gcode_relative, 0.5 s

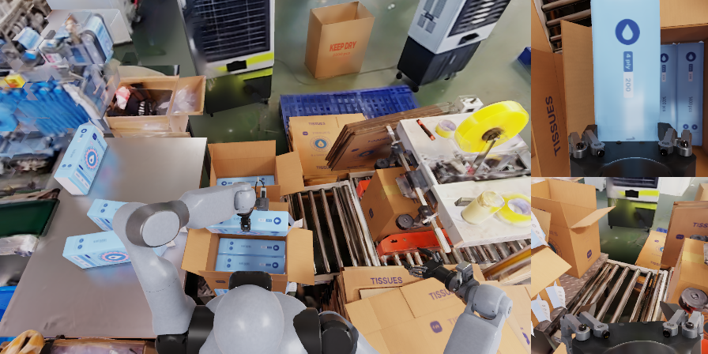R 302 -568 513, 71 39 -58, 50 -87 3, 90. L 443 53 500, 19 -1 -98, -98 4 -19, 76. Camera -114 -41 1619, 57 2 -82, 2 -100 -1

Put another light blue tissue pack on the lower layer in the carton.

T2 G91 G1 X8.0 Y-2.0 Z-99.4 A-0.2 B-0.8 C0.1 S36.5
